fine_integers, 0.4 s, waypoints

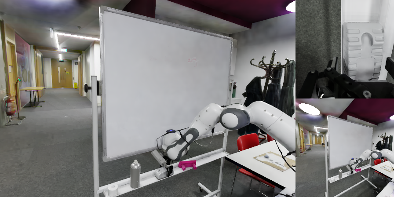R 693 222 -39, 17 -3 -98, 98 -1 17, 88. Camera -128 861 652, 86 -50 -14, -50 -87 4
69298,22202,-3885,21326,21062,1572,8753

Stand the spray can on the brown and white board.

66711,24234,2259,17624,23218,1910,8820
